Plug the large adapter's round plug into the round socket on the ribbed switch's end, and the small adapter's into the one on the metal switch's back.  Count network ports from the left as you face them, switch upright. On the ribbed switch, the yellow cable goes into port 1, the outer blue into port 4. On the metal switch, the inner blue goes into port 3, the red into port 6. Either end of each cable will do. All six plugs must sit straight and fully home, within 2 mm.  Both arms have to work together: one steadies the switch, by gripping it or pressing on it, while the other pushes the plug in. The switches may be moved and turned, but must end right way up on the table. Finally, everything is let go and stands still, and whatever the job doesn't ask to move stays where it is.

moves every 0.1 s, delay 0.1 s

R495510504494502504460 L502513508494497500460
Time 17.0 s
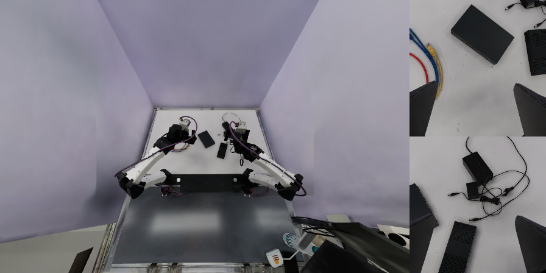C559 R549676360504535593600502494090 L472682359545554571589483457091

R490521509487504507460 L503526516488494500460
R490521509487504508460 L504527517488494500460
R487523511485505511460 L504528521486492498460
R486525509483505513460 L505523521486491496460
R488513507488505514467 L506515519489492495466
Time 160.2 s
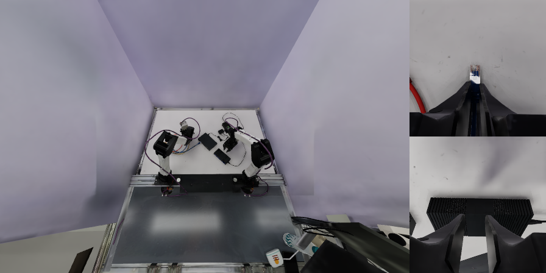C559 R542730349497600501571503429022 L446738403461545580590501543012

L520450492500510499490
L529431492503513499490
L528433499508510498490
L534430505513511495490
L538433509516511493490
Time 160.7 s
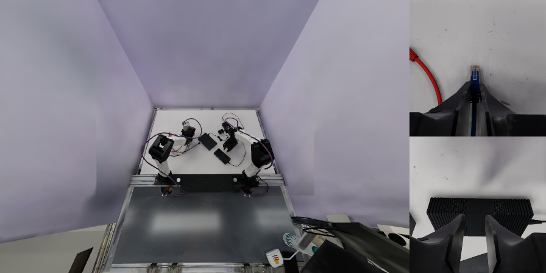C559 R542730349497600501571503429022 L452734394471557576595511529012

L543436507516514493490
L537437512518510492490
L539437511519511491490
L541438510518511491490
L548438505518513490490
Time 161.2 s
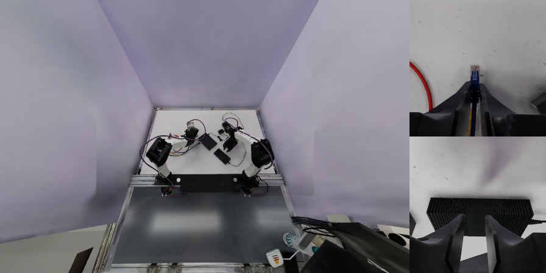C559 R542730349497600501571503429022 L462729388483560578599511512012

L541440509518510490490
L530442515519505489490
L530442513518506489490
L538440507518509488490
L548437499518513487490
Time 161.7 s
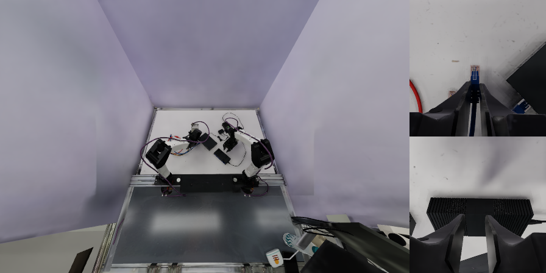C559 R542730349497600501571503429022 L472728383494562578599512498012

L543438503518510487490
L540442500517510487490
L538446497516510487490
L543447490516513487490
L537447495516510486490
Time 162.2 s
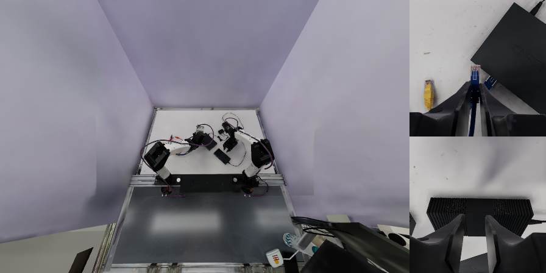C559 R542730349497600501571503429022 L483724375509562578598510481012

L535450491515510486490
L533453489515509486490
L536455481514511486490
L534454487514509485490
L533454488514509484490
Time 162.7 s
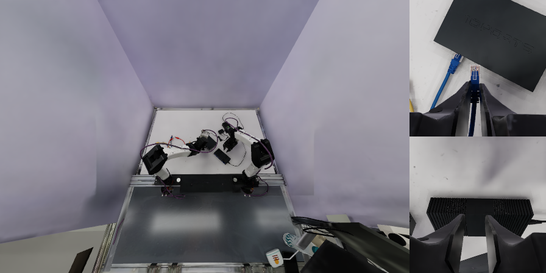C559 R542730349497600501571503429022 L493724363522563574593510464012

L532455487514509483490
L535457479513511483490
L535454486513509482490
L537452487513508481490
L538453486513508480490
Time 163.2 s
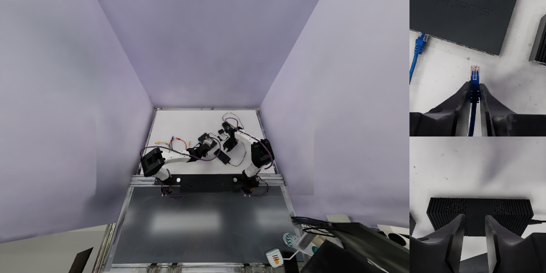C559 R542730349497600501571503429022 L498726350533565569586510449012

L540456479512510480490
L537455485512508480490
L539456487511507479490
L540458486511506478490
L544463479510508477490
